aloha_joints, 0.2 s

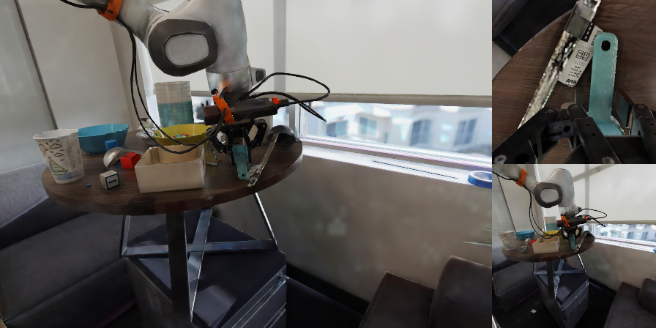R joints -23 3 -5 -122 15 134 -77, 543 -248 29, 24 8 -97, -64 76 -10, 37. Camera 66 -596 240, 76 54 -36, 56 -83 -5
[-0.398, 0.055, -0.085, -2.121, 0.256, 2.347, -1.352, 0.42]

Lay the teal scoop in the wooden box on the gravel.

[-0.395, 0.043, -0.081, -2.153, 0.287, 2.391, -1.382, 0.41]
